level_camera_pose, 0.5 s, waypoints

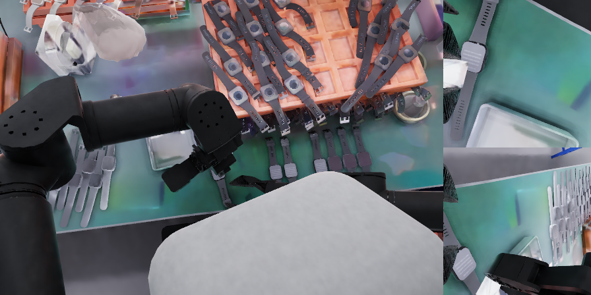R 24 832 80, -84 52 16, 19 0 98, 48. L -21 815 164, -7 100 5, -58 -8 81, 30. Camera 886, 0 97 25, 100 0 0
R506708270416552516519500598048 L495704291493600505442492581030

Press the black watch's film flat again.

R506708270416553516519500598049 L466704301498600507407496537015
